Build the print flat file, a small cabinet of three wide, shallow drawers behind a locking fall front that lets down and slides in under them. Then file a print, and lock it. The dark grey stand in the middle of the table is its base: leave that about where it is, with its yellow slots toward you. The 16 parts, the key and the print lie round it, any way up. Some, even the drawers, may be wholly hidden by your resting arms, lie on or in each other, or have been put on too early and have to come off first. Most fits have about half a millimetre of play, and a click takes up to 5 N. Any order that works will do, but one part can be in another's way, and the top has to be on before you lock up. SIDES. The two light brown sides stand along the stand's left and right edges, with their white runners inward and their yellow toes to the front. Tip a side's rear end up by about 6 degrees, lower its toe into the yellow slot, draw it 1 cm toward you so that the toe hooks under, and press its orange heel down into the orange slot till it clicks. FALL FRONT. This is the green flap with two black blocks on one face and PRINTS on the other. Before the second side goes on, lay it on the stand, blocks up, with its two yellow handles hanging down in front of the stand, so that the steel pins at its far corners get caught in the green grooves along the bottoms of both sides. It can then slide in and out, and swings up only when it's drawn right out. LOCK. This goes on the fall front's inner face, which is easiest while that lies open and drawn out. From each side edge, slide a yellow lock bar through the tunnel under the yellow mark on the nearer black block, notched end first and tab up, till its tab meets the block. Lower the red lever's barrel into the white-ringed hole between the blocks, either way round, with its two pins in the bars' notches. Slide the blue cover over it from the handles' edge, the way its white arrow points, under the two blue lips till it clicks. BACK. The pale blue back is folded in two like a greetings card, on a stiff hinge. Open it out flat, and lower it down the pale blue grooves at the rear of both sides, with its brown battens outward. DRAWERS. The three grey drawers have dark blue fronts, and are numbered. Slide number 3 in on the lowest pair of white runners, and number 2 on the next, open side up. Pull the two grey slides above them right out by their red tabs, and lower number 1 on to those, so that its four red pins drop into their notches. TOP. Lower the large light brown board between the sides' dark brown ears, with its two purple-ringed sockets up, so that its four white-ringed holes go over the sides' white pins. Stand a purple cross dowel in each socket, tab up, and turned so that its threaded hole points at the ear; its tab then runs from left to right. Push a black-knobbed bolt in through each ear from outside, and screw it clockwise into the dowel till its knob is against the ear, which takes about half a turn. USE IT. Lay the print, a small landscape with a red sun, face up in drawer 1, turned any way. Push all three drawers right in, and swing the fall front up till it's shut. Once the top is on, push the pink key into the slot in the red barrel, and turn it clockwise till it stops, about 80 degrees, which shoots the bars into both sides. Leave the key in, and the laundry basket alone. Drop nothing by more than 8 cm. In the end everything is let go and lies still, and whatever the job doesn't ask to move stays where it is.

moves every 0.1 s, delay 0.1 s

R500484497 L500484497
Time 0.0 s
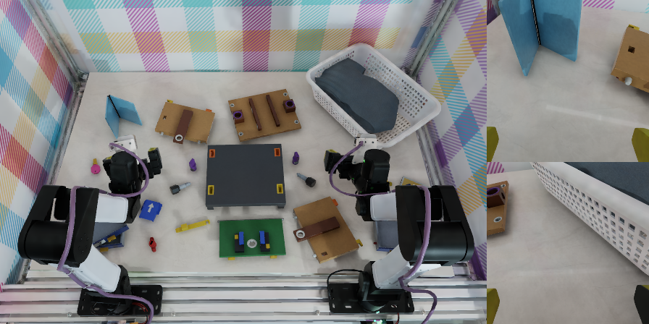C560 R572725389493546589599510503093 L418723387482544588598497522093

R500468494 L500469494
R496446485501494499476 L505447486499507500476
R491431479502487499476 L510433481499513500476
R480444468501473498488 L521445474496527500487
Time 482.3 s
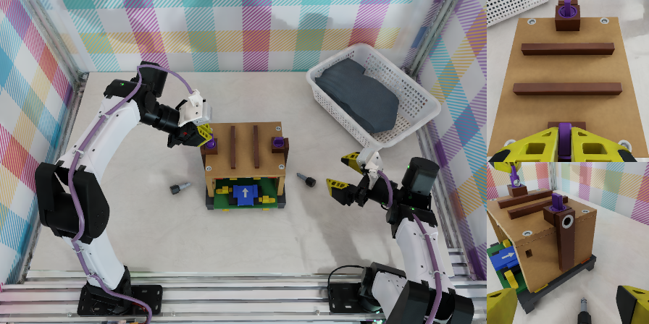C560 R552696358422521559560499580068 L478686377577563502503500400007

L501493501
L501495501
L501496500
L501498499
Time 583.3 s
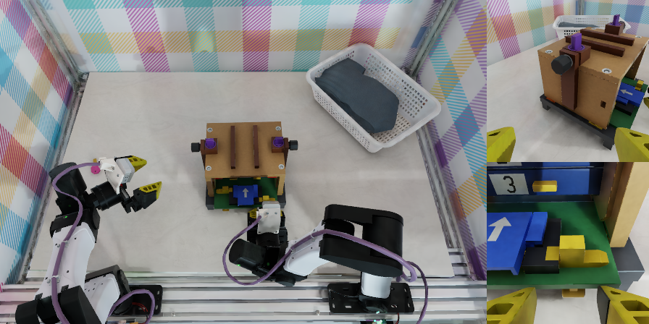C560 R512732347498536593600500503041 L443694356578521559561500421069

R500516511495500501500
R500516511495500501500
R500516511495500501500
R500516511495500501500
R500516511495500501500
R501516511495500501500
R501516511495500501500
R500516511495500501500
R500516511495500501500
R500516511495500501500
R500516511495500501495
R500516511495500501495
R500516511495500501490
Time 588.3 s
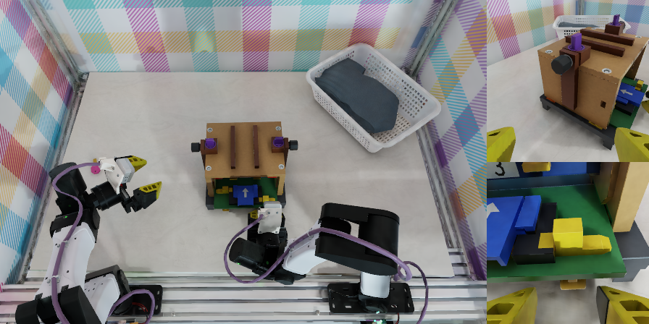C560 R512735347497541591600504501041 L443694356578521559561500421069

R505496495501500496500
R505495495501499496500
R505495495501499495500
R504495496502500496500
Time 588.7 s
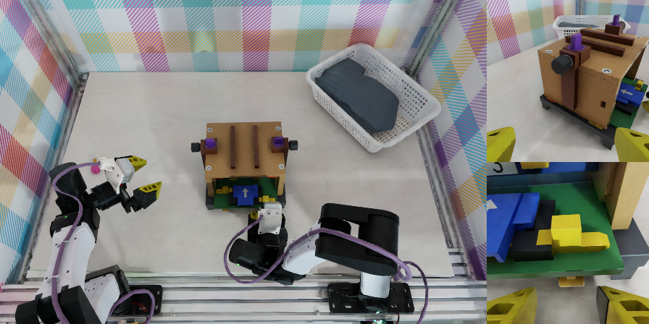C560 R512736346497541591600503502041 L443694356578521559561500421069

R504495498502500497500
R504497499
R503498500
R502499500
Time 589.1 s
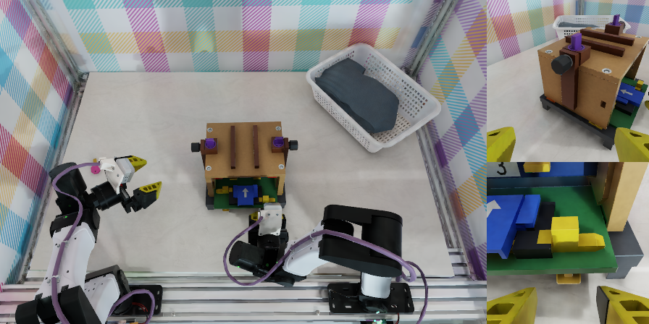C560 R513734346498540592600501501041 L443694356578521559561500421069

hold
R501502500
R501502500
R501502500
R501502500
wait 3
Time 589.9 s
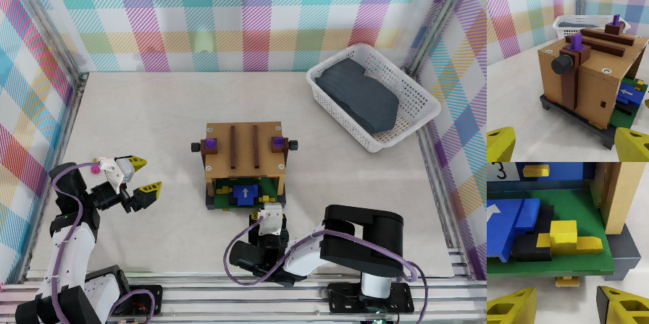C560 R513734346498539592600501501041 L443694356578521559561500421069

hold
hold
hold
R499502502
R499504504
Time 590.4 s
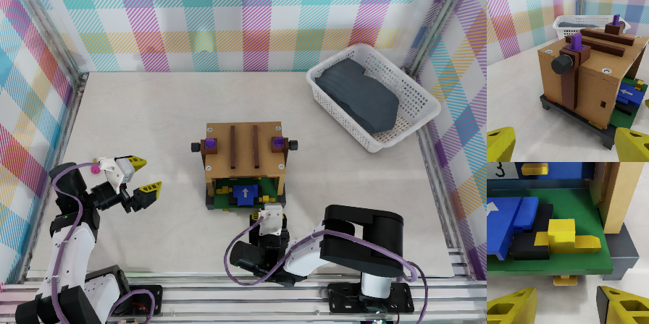C560 R513734346498539592600500502041 L443694356578521559561500421069

R499505506
R499506507
R500507508
R500508508
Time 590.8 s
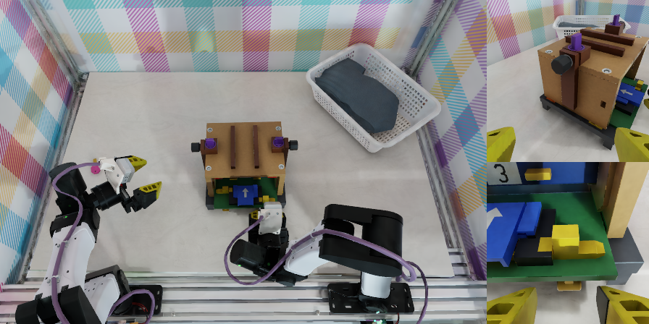C560 R513734348498538592600501502041 L443694356578521559561500421069

R499507505
R498507504
R498506503
R498505503
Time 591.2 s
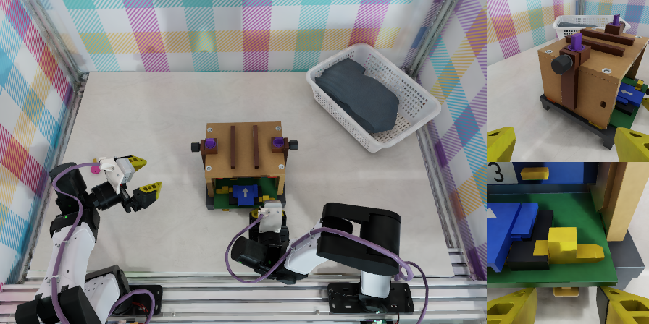C560 R513734348498538592600500502041 L443694356578521559561500421069

R498505503
R498505503
R498504502
R498503501
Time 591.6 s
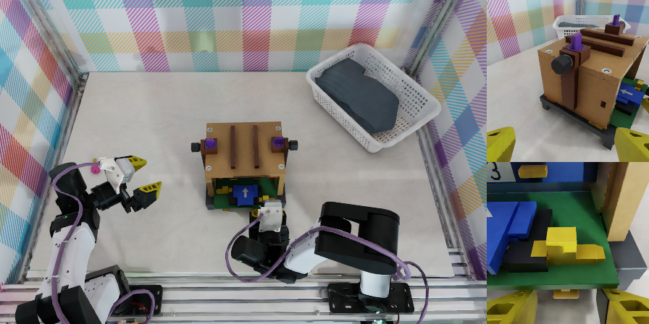C560 R514735349498539592600500501041 L443694356578521559561500421069

R498502499
R498502499
R499501499
hold
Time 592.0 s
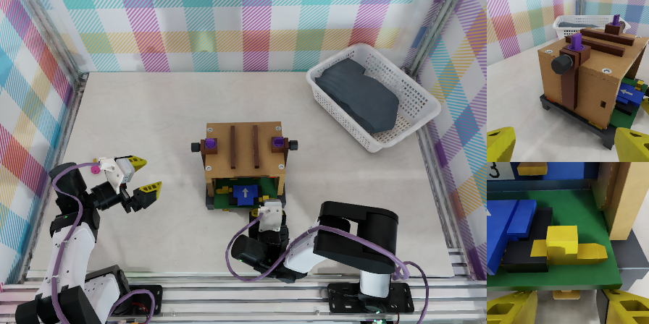C560 R513736349498539592600501502041 L443694356578521559561500421069

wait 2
R499500501
R499501503
R498501504
R498501505
R498499504
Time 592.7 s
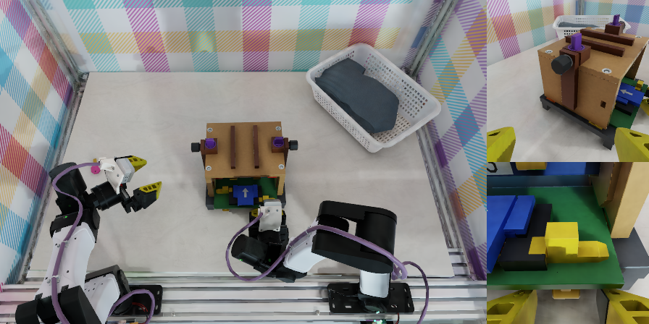C560 R513737349498540592600500502041 L443694356578521559561500421069

R497498503
R497498502
R497498502
R498498502
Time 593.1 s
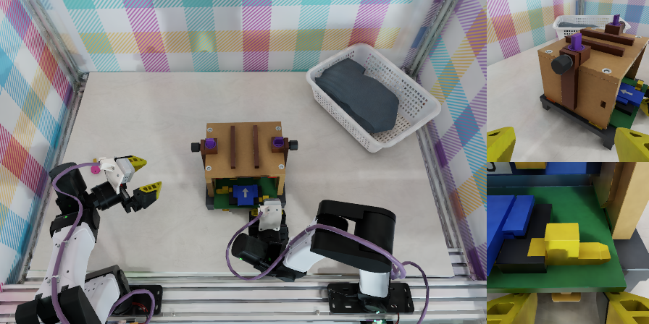C560 R513737350498540592600500502041 L443694356578521559561500421069

R498499502
R498499501
R498499501
R498499501
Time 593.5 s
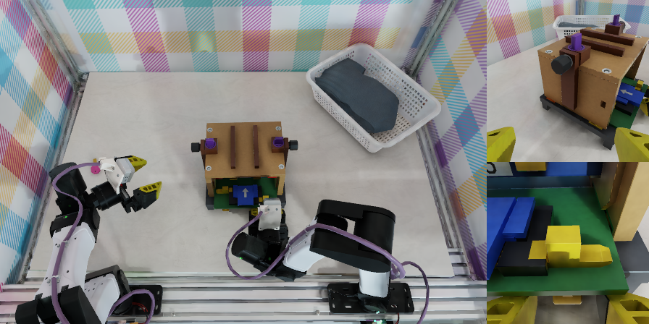C560 R513736350498540592600500502041 L443694356578521559561500421069

R499499500
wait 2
R500499500500500500495
R500499500500500500495
R500499500500500500490
R500499500500500500490
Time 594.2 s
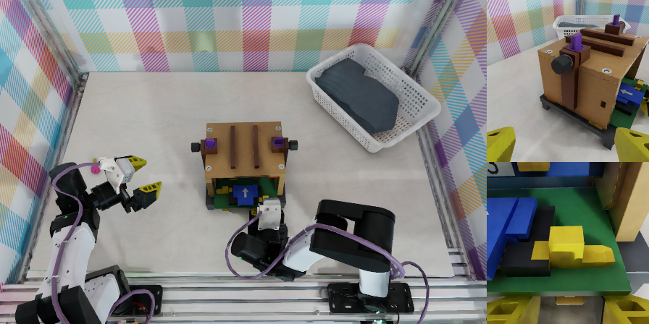C560 R513736350498540592600501502033 L443694356578521559561500421069

R500499500500500500490
R500499500500500500490
R500499500500500500490
R500499500500500500490
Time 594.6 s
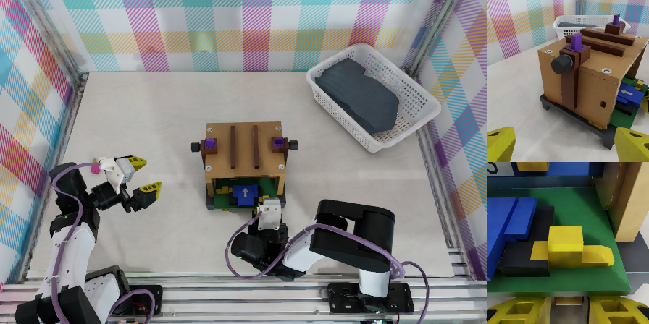C560 R513736350498540592600499502018 L443694356578521559561500421069

R498499500500500501491
R498499500500500501495
R498499500500500501495
R498499500500500501495
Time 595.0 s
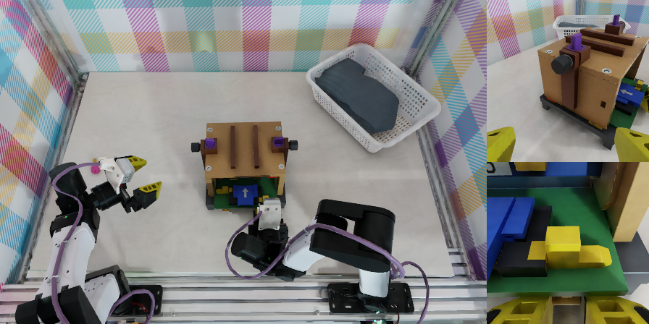C560 R513736350498540592600499502018 L443694356578521559561500421069

R498499500500500501505
R498499500
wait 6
R499499495
R500499490
R502499487
R503499482
